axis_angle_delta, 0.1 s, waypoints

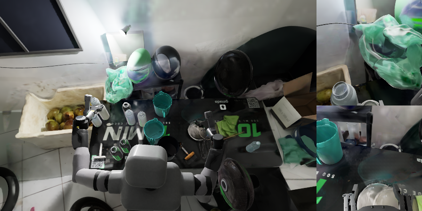R 468 -325 243, 79 20 -58, 26 -96 1, 70. L 577 453 204, 81 -11 -57, -13 -99 0, 36. Camera -93 -30 1448, 48 2 -87, 4 -100 0

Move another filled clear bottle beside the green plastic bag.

left position: 0.0 0.0 -0.3; rotation: 0.33 0.94 0.10 0.2; gripper: 5.6
